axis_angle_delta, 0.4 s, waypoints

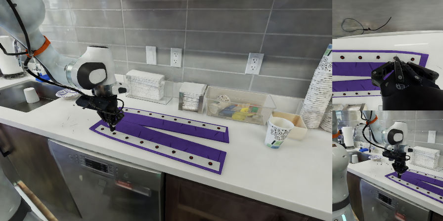R 422 67 43, 0 0 -100, -15 99 0, 1. Camera 28 -467 481, 74 47 -49, 55 -84 1

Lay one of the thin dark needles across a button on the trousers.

position: 0.3 0.3 0.0; rotation: 0.51 0.09 0.86 0.4; gripper: 0.0
